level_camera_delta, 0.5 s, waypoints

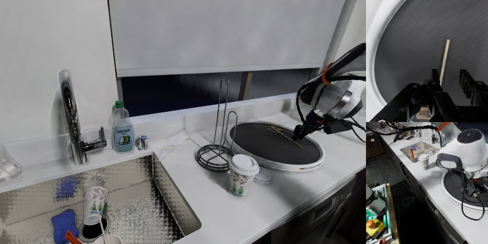R 584 405 765, -13 93 35, -94 0 -34, 31. Camera 462, 2 41 91, 100 -4 0

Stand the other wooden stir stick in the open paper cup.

R500517507500504500499
